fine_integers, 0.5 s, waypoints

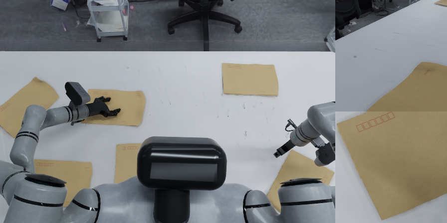R 246 -406 44, 2 -3 -100, -54 84 -3, 47. L 438 239 17, 51 -57 -64, -75 -67 0, 63. Camera -49 7 944, 45 1 -89, 1 -100 0
24612,-40625,4406,-8773,30028,-492,4678,43820,23898,1707,23419,-10502,11020,6338

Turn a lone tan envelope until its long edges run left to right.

24447,-43427,3206,-7037,30513,-446,4604,43729,23871,1463,23490,-10437,10994,6402
